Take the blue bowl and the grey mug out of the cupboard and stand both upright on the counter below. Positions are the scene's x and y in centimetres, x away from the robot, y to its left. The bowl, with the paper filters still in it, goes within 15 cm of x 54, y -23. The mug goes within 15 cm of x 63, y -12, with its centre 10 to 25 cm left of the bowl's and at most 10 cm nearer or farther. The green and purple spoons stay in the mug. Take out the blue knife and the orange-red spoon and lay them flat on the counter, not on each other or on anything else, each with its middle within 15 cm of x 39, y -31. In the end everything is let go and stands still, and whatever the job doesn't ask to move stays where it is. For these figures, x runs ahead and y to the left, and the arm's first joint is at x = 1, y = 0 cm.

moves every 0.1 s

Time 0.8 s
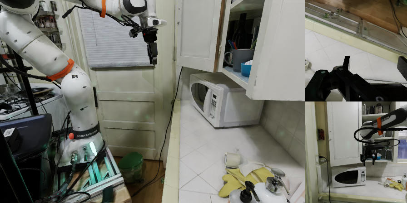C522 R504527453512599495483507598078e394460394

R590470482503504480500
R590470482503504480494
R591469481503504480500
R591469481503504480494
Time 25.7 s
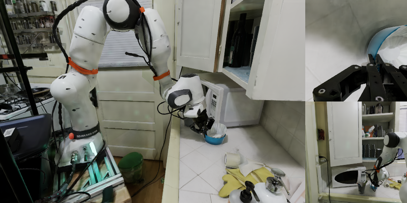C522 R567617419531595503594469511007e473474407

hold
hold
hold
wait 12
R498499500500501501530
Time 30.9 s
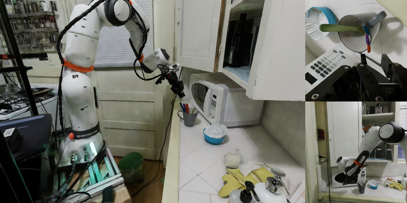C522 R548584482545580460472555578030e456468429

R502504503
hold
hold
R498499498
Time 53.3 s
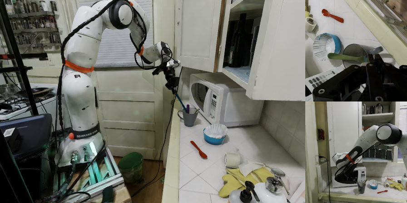C522 R533574480519580442454559566008e456469433

R469444520499501504493
R477460514500501504493
R485479506500501505493
R491491501499501506493
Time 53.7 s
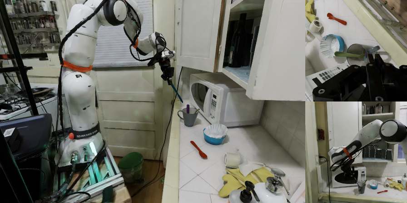C522 R528562485520579443455559566008e450467432

R494496499499501506493
R494497499499501506493
R494497500499501506493
R495498500500501505493
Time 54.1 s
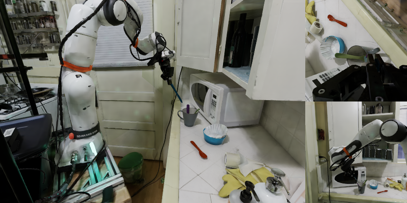C522 R527561484518579442454559566008e450466432

R497498501500501504493
R499499502500500503493
hold
R500502501
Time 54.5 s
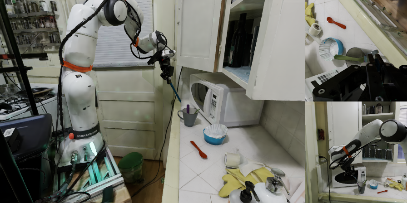C522 R526561485516580442452558566008e451467432

R500502501
hold
hold
hold
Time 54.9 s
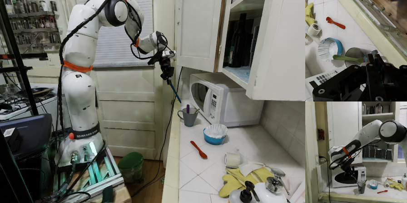C522 R526561485515580442452557566008e451467432

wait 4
R502502490500503497493
R503505481500506495493
R507512459500512489493
R510518440499516483493
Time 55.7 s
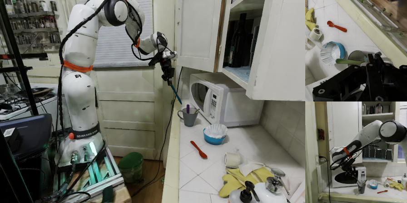C522 R527563480513579440459559569008e451467431

R514523422499519478493
R515525412499521475493
R514525408499521473493
R512525407500522472493
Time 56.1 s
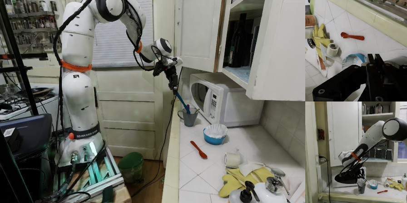C522 R533571456514574434490567573008e450464425

R511526409500521472493
R510527410500521473493
R510529412500520474493
R510531414500520474493
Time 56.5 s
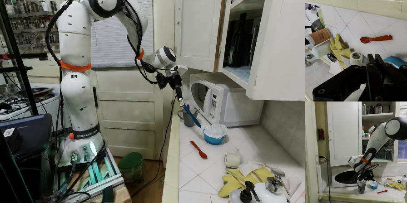C522 R538579429516568429525567570008e449462420

R511535417500520475493
R511538420501519475493
R512544423501519476493
R513549424501519477493
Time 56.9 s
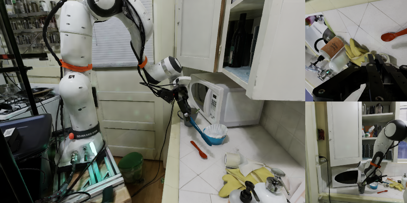C522 R542588404515563424555558560008e454464416

R511550436501516480493
R510550447501514483493
R502548471501508489493
R496546491501503493493
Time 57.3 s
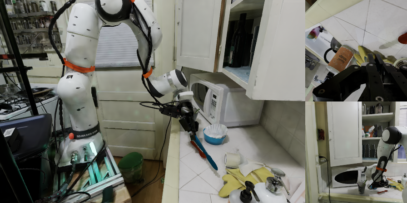C522 R543601387512561422572549549008e463468415

R491542503501499496493
R488540506501498498493
R487535504501497498493
R486532502501497499493
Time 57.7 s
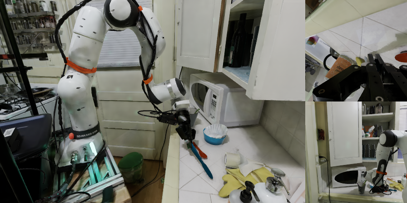C522 R540612388512560421573548548008e469473417

R487528501502497499493
R487525500502497499493
R490519501502497499493
R492514501502497499493
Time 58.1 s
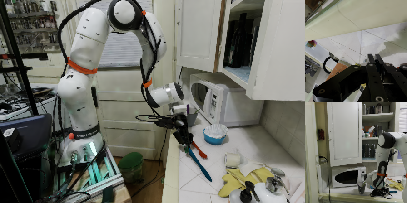C522 R537617387512560421573548548008e471475418

R494511501502497500493
R495509502503497500493
R496508502503497500493
R496508502503497500493
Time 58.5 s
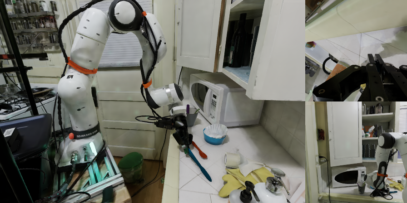C522 R537618387513560421573548549008e471475418

R496506501502498500493
R497504501
R498502502
R500501502
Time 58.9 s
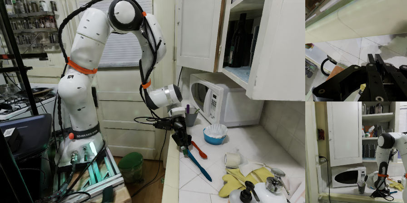C522 R536619387514561422572547550008e471475419

hold
hold
hold
hold
hold
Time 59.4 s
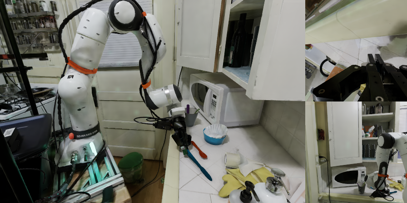C522 R536619388514561422572547551008e471475419

R500498500500500500524
R500498500500500500524
R500498499500500500523
R500497498499500500513
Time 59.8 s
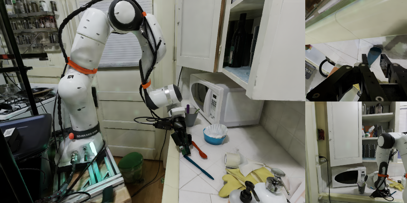C522 R536620388514562423572547551029e471475419

R500485498499500500505
R500473498
R497450499504501500516
R493429498507502501515
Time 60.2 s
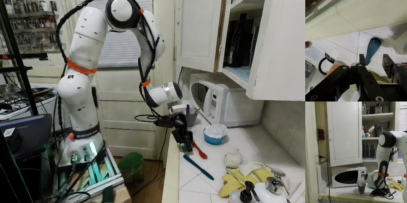C522 R538614389516563424572545552039e467472417

R488417498511504502531
R484412497514504502522
R482429497513503502524
R481448498511502502518
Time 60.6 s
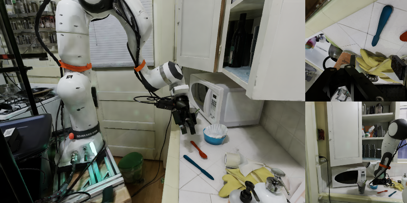C522 R537591388513571431574539554065e449461410

R483473499507501502509
R486491500505501503500
R490501500503501503500
R493504500503502503500
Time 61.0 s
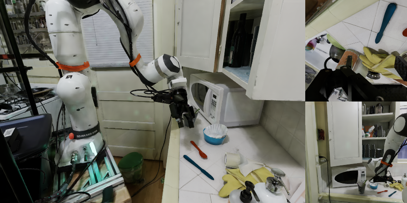C522 R534586388513573433574538556070e441458408

R495503500502502503500
R496502500502501502500
R498501499
hold
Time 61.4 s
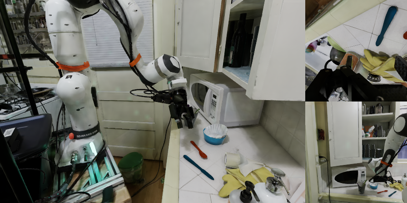C522 R534587388511574434574538556070e441458408

hold
hold
hold
hold
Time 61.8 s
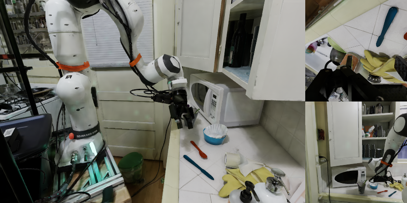C522 R533587388511575434574538556070e441458408

hold
hold
hold
hold
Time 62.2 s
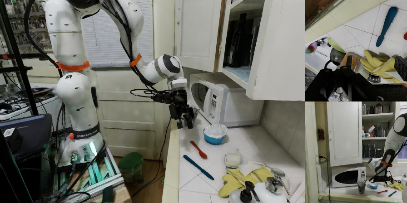C522 R533587388511575434574538556070e441458408

hold
hold
hold
hold
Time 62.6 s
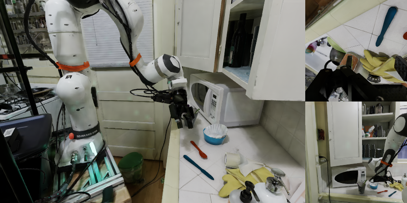C522 R534587388511575434574538556070e440458408

hold
hold
hold
hold
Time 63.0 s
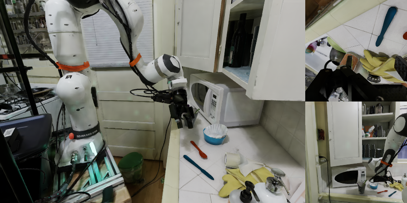C522 R534587388511575434574538556070e440458408

done
